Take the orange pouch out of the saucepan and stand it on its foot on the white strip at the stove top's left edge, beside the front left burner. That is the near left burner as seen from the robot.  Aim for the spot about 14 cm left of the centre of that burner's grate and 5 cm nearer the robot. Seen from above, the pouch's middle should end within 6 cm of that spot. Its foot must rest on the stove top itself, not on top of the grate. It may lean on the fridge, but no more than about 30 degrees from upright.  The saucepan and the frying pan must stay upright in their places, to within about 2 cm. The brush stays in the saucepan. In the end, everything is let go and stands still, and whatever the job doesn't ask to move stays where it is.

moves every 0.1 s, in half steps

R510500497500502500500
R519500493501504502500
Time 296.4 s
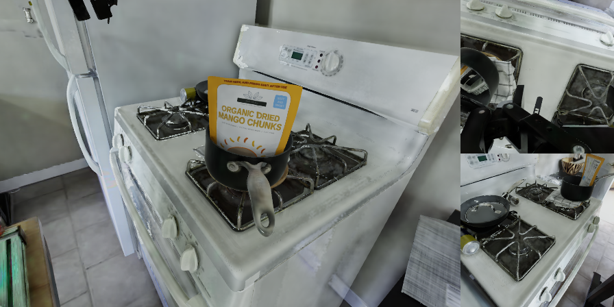C532 R444511366521597509427509568084e366466260

R544500486501512504500
R568500477499520504500
R600500465500536508500
R622496461501548510500
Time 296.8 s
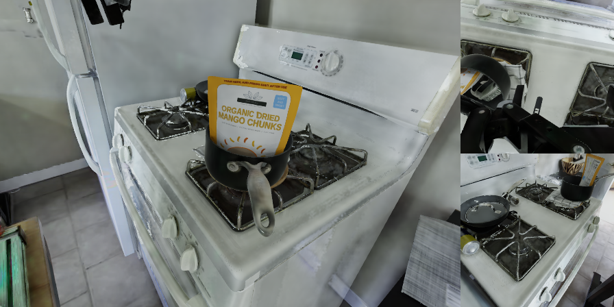C532 R453512361518598508434507575084e367464263

R641492460500562515500
R649490460500572516500
R655490460500576521500
R655490458498580521500
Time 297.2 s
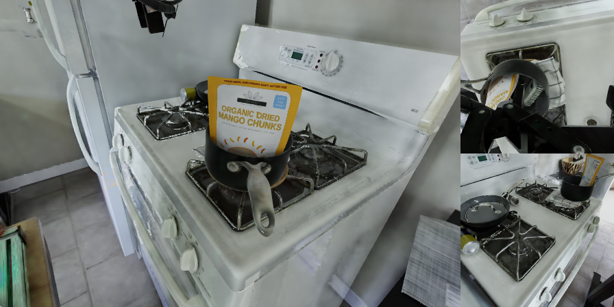C532 R473512354513599504463501593084e374459273

R652490457496576524500
R650488458496572522500
R639488461497560519500
R627486464496550516500
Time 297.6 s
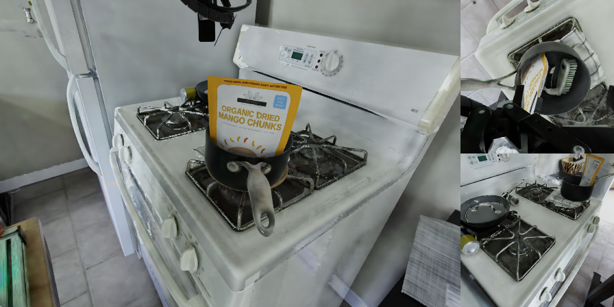C532 R495513347504600502496498600084e389455283

R606486470495534512500
R589484475496520509500
R565484482495512505500
R550484484497508503500
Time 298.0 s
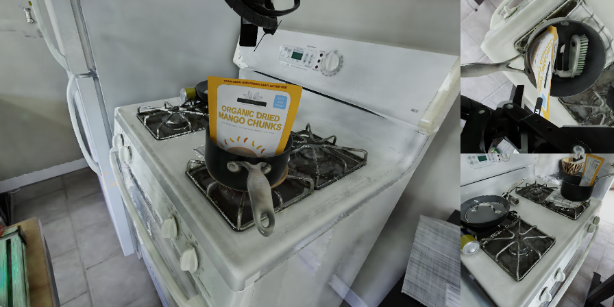C532 R508513344501600502507498600084e400454288

R530484487497504503500
R516486489
R508486492
R504488491
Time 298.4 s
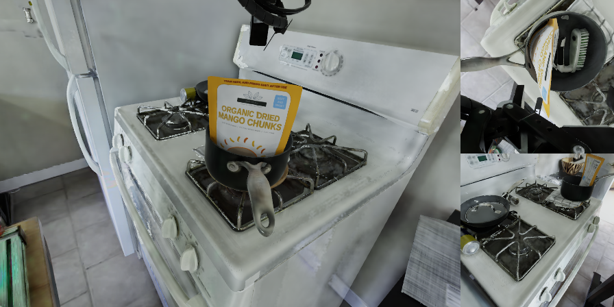C532 R510513344501600502508498600084e402454289

R504488491
R504488491
R504490493
R505494495
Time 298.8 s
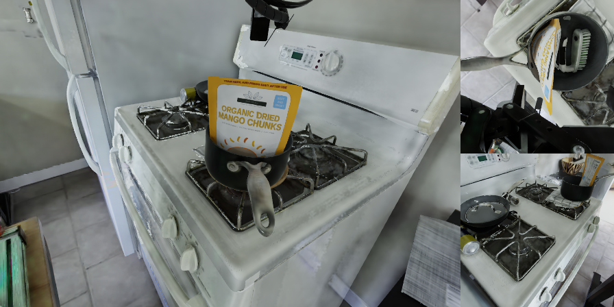C532 R510511343500600501508499600084e403454289

R503498497
hold
hold
R498516501500502500461
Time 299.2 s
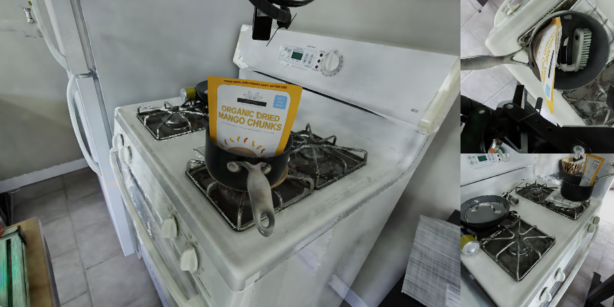C532 R511511342500600500508500600083e404454290

R498530501500504500461
R498566499500510500464
R496598499499516498474
R498612499501514496483
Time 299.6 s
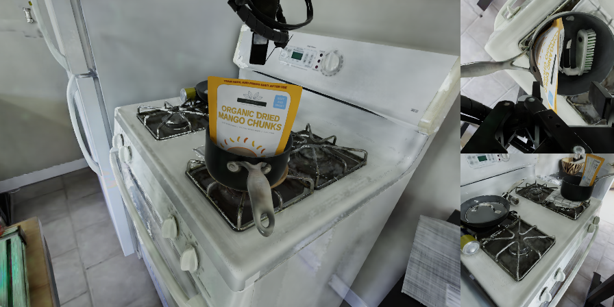C532 R511519342498600499512501599049e404454290

R496612499501508496492
R494588500503504495460
R494562500502504493460
R494538500502504493460
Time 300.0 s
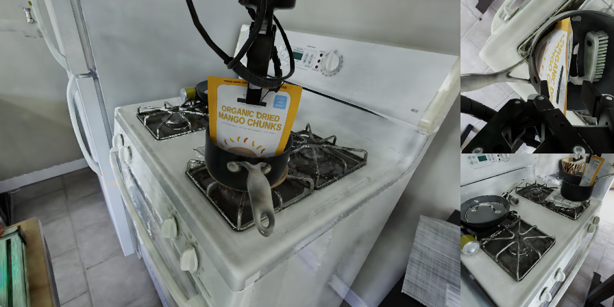C532 R510531342497600499514502599034e405454290

R496522501504504493462
R496514501504502493471
R496510501504502493481
R496508501502502493489
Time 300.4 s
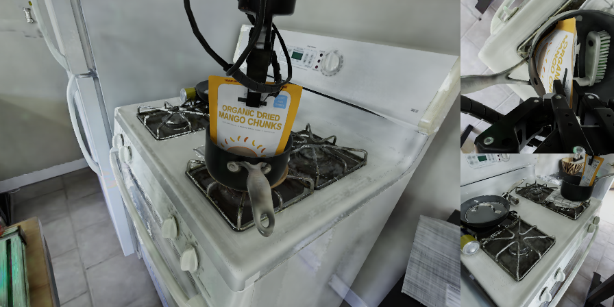C532 R511532342497600499514502599009e405454290

R496508501502502493491
R496508501502502493491
R494508500502502493492
R494508500
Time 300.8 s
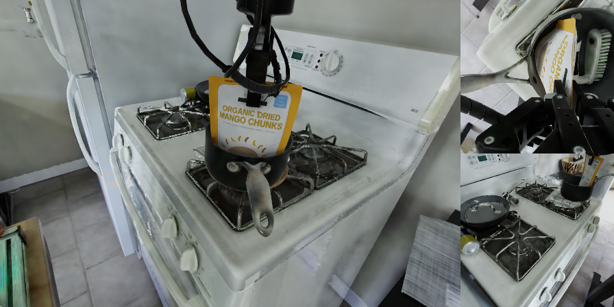C532 R511533342499600500515500599008e404454290

R494508500
R496508501
R499508502
R499506502
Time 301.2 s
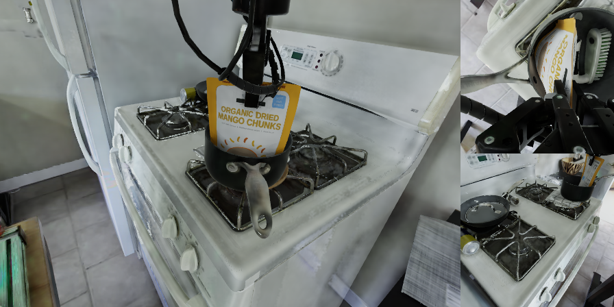C532 R510533342501600500515500599008e402454289

R501506502
R501506502
R501506502
R501506502
R501506502
R501506502
R500504500
hold
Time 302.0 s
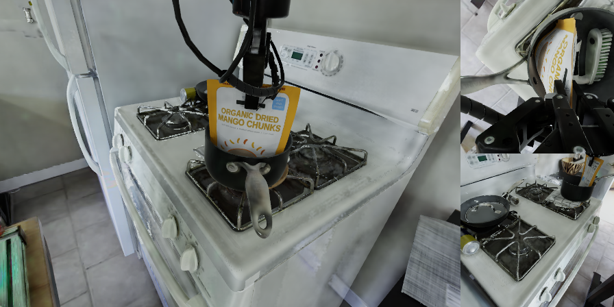C532 R510534342501600500515500599008e402454289

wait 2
R499488502
R499478502
R500456506
R500432508
R501396510
R505366509
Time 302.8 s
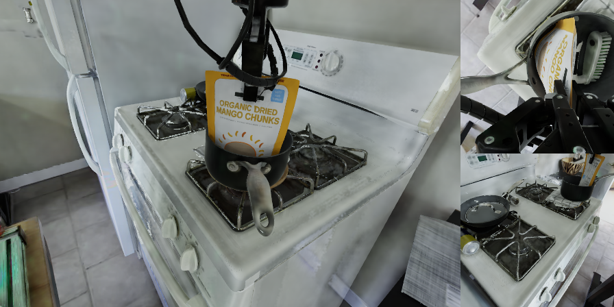C532 R509529343500600499515501599008e402454290

R507350509
R508344508
R508368506
R508392506
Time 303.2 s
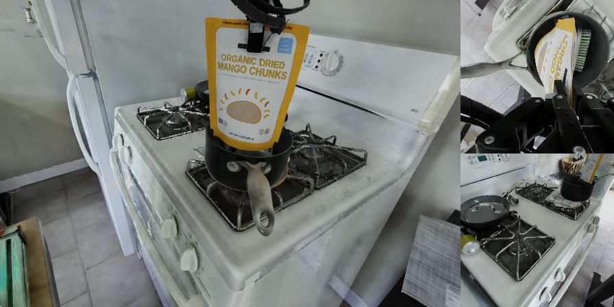C532 R509512344501600500515500599008e403454290

R507428504
R507450502
R504462501
R502466501
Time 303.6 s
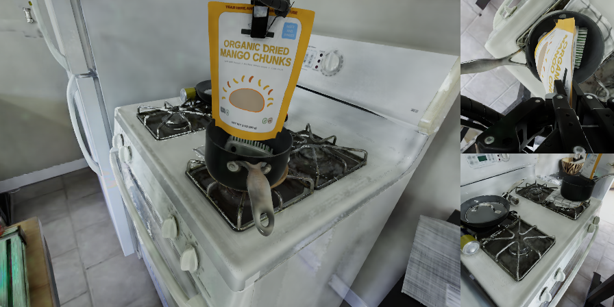C532 R510509344500600499515501599008e404454291

R500464500
R499462498
R499466498
R500476500
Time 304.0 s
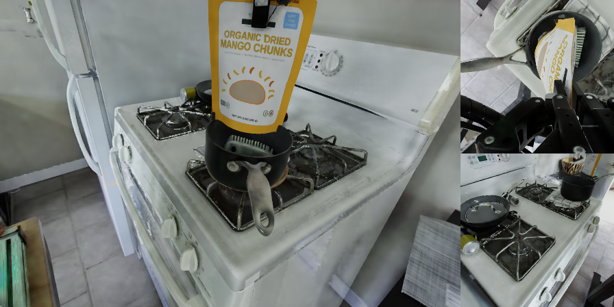C532 R510505344500600500515500599008e405454291

R500488500
hold
R500504500
R500506500
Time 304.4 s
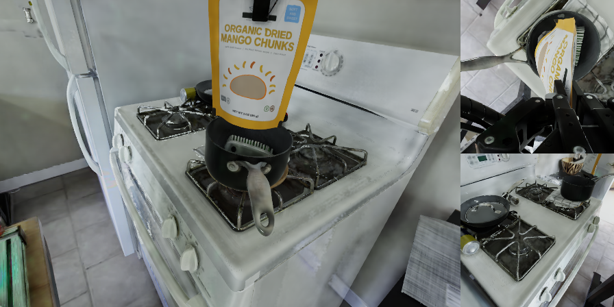C532 R510504344500600500515500599008e405454291

R500504500
hold
hold
hold
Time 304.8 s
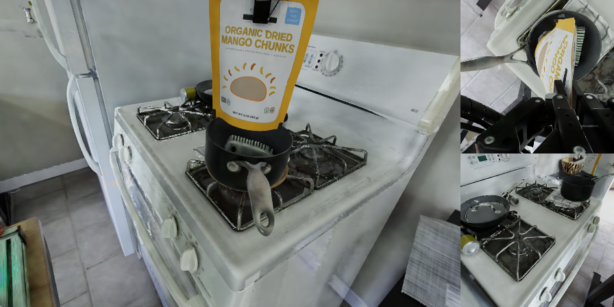C532 R511504344500600500515500599008e405454291

hold
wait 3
R491500511
R482500524502498499493
R463500552504494501493
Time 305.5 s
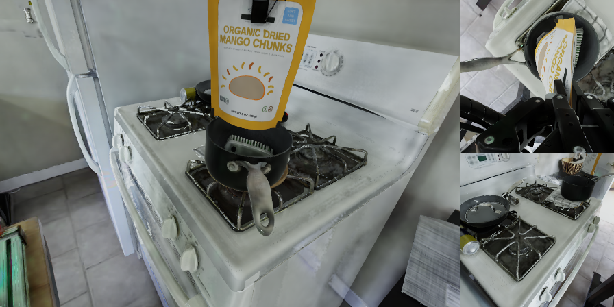C532 R509504346500600500514500599008e405454291

R444500574504490501493
R421502603506482500493
R404504623506478500493
R392510634508474500493
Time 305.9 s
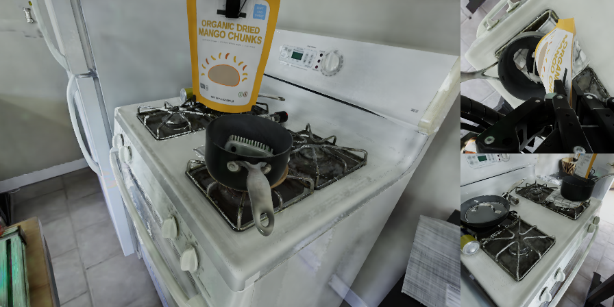C532 R499504362498600503504497600008e404454292

R391514637508470500493
R393520636510466499493
R399524636512466499493
R402530638515464500493
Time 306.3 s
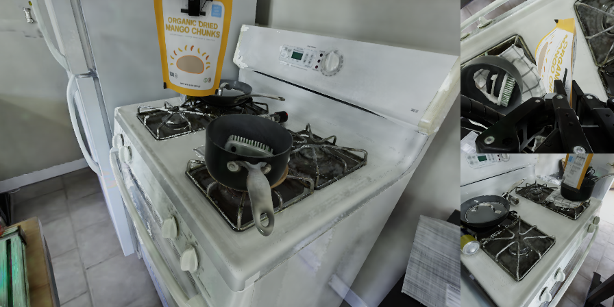C532 R483504381496600506489494599008e402454294

R406534639515462500493
R409538642515458500493
R410540644515456500493
R410542646513456503493
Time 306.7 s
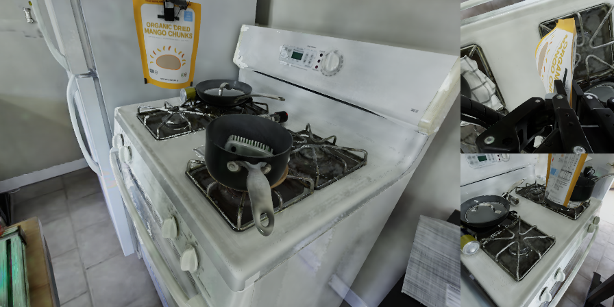C532 R464509405494599512468487594008e403455298

R411538648513458503493
R414534651513460503493
R415532655515460502493
R416532659513464503493
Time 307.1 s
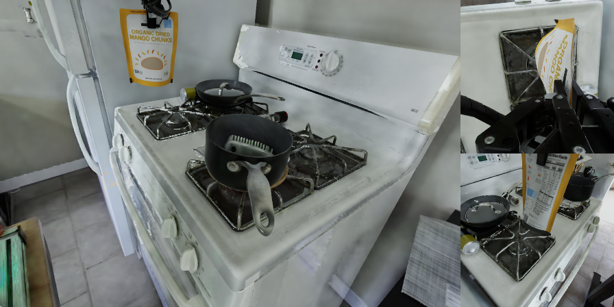C532 R448515426490598515451482585008e407456306

R416534659513466501493
R426554650508474500493
R432576642506482498493
R453604615504490499493
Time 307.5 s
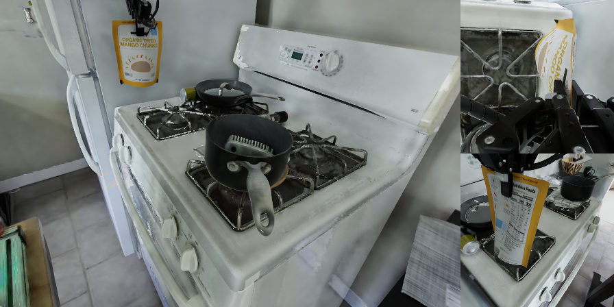C532 R433524445487598517440479577008e413461317

R471626589
R491622557
R505610532
R510582514
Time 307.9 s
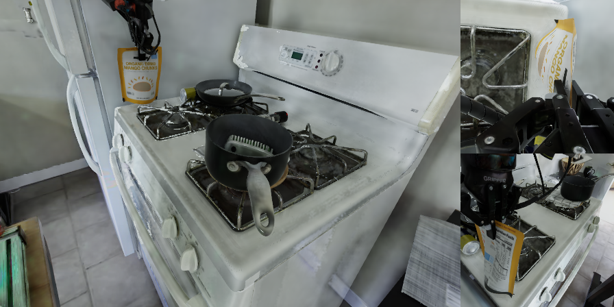C532 R430542454484597516439478576008e417466325

R509556504505502495493
R508536500505502495493
R508526498505502495493
R510516497505500495493
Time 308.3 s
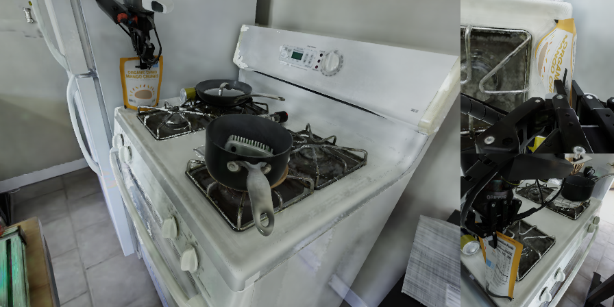C532 R430547455484597517440477576008e418466326

R510516497505500495493
R510516497505500495493
R507516496503500495493
R507516496503500495493
R507514496503500495493
R507514496
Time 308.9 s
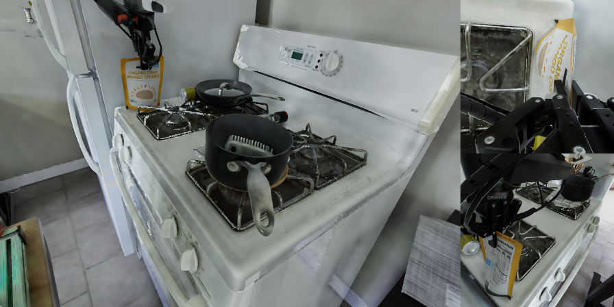C532 R431548455485597518440477576008e418466326

R505512496
R501510498
R499508498
R499506498
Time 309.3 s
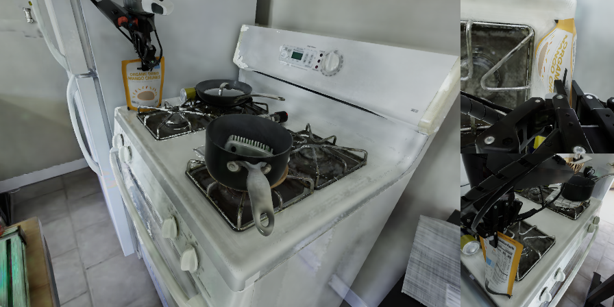C532 R431549455487597519440477576008e418466325

R499506498
R498506499
R498506499
R498506499
R498504499
R498504499
R498504499
R498504499
R498504499
R499504496498500501540
R501504496498500501540
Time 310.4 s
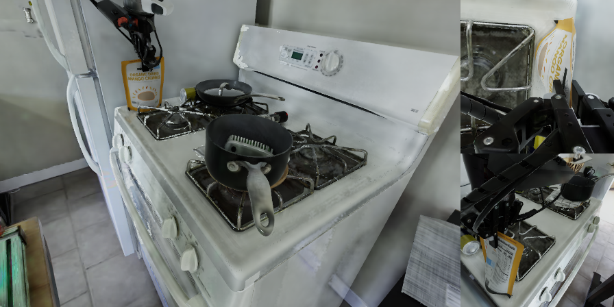C532 R431549454487597519440477576015e418466325

R502504493498500501540
R505494496500500500540
R506478498502500499540
R508466498502500499540
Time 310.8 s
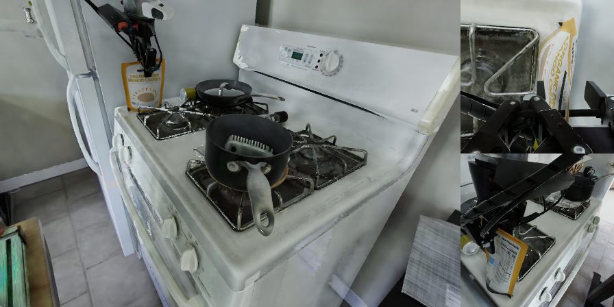C532 R431552453487597518440478577050e418465325

R509442493502498499539
R511420488500498500531
R512392484500498500522
R511374478499498502513
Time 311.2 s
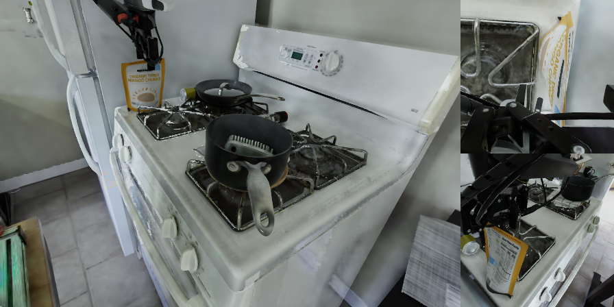C532 R434545453489597519440478577082e417464323

R508372477
R504380476497496505500
R499404482498496507500
R496426487498496507500
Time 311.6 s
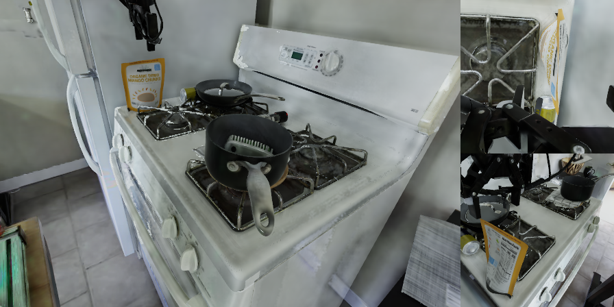C532 R436531450491598520440478577085e415462320

R495448489498494507500
R493462491496494507500
R492468492496494507500
R492470494498494507500
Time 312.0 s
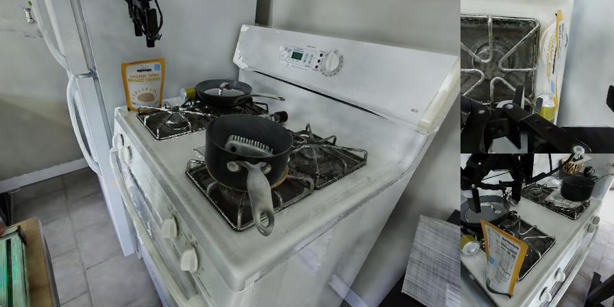C532 R436530450491598519440479578085e414462319

R493470496498494507500
R493470496498494507500
R493474496498496507500
R495482497498496507500
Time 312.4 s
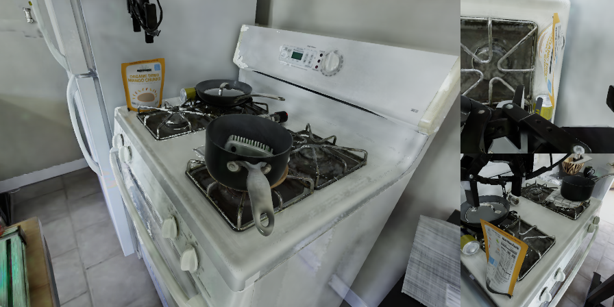C532 R435526449488597519440478577085e415462319

R498494499
hold
R499506502
R499506504
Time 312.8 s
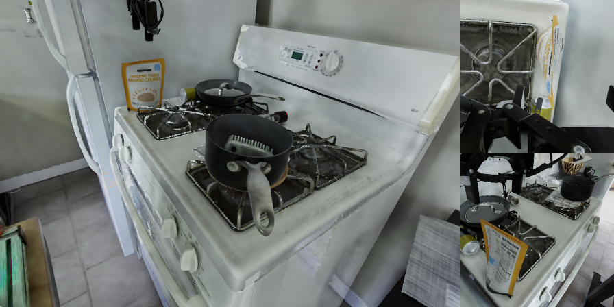C532 R435525449487597518439477576085e415462320

R499504502
hold
hold
hold
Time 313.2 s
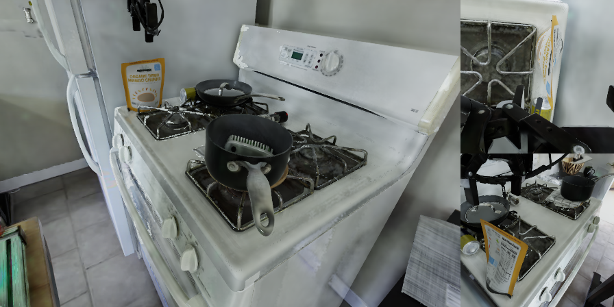C532 R435526449486597518439477576085e415463320

hold
hold
hold
hold
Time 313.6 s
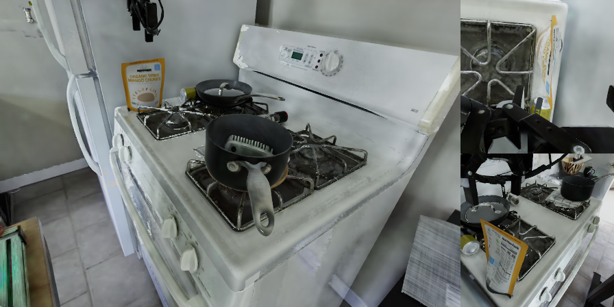C532 R435526449486597518439477576085e415463320

hold
hold
hold
hold
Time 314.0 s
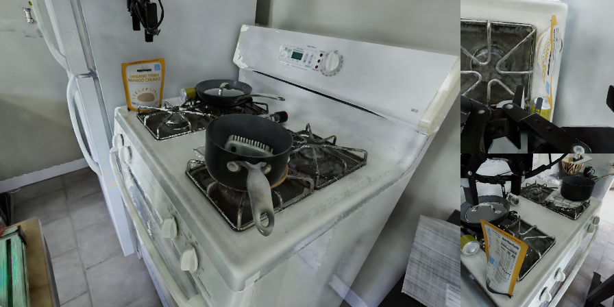C532 R435526449486597518439477576085e415463320

hold
hold
hold
hold
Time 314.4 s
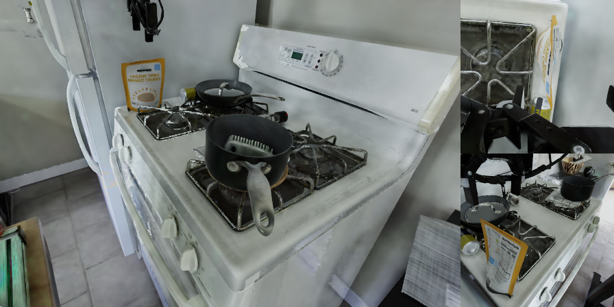C532 R435526449486597518439477576085e415463320

done
